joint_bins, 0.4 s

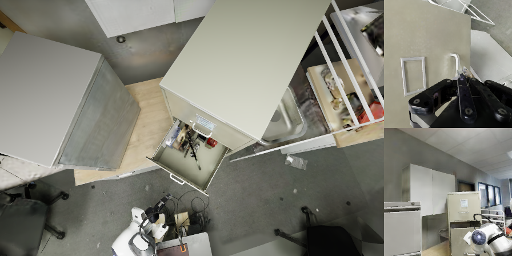R joints -17 -19 13 -153 -82 146 23, 484 -128 289, 48 -65 -60, -41 44 -80, 0. Camera 576 -259 1385, 22 -6 -97, -19 -98 1

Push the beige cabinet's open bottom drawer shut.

121 147 129 138 67 122 171 0
